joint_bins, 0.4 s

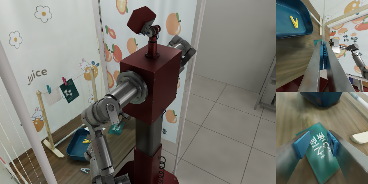R joints 118 -113 113 49 18 -69 84, 339 -98 48, 16 71 -68, 97 -23 0, 36. L joints -49 -69 122 -125 -30 22 -29, 268 154 195, 54 -71 -45, -2 -54 84, 1. Camera -437 756 1142, 46 -68 -58, -83 -56 0

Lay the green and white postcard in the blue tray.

128 128 128 128 128 128 128 123 99 106 125 127 151 186 84 0
